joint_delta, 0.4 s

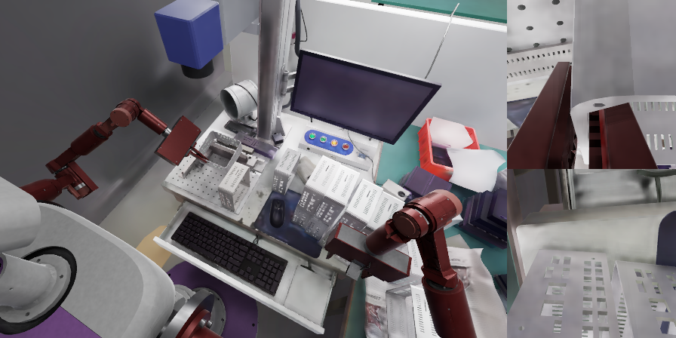R joints 153 -32 -120 -115 94 128 -124, 321 -418 126, -1 2 -100, 7 100 2, 92. L joints 46 64 -51 -106 -72 80 -139, 469 155 107, 14 -69 -71, 98 -1 20, 3. Camera 75 -249 789, 52 25 -81, 44 -90 0

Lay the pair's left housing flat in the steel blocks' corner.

L491510495535431548447497
